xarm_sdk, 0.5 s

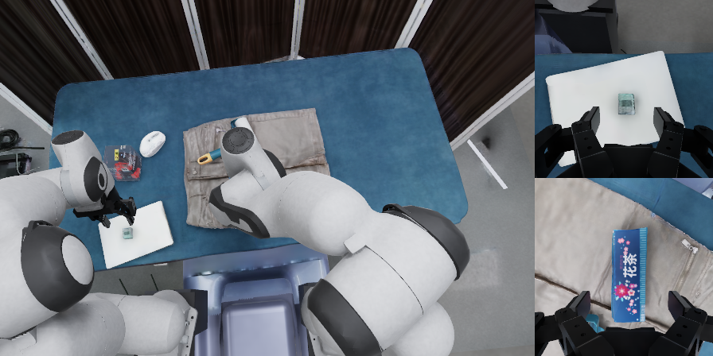R 355 -6 121, 1 0 -100, -48 88 -1, 85. L 269 378 92, -42 -3 -91, -7 100 0, 60. Camera 39 -47 1116, 32 -2 -95, -5 -100 1
right.set_servo_cartesian([355.3, -5.8, 121.0, -179.6, 0.2, -151.2])
right.set_gripper_position(850)
left.set_servo_cartesian([268.9, 378.4, 92.3, -179.8, -25.0, -175.8])
left.set_gripper_position(599)

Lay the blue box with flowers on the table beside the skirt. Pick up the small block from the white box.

right.set_servo_cartesian([356.9, -4.0, 117.9, -179.8, 0.1, -151.4])
left.set_servo_cartesian([269.9, 379.4, 90.3, -180.0, -25.2, -176.1])
left.set_gripper_position(600)
